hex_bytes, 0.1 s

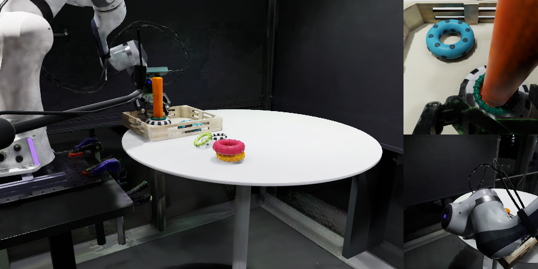R -174 313 1402, 41 65 -64, -84 0 -54, 84. Camera 359, 0 27 96, 100 0 0

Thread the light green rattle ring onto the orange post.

8887FC7748008008000DB
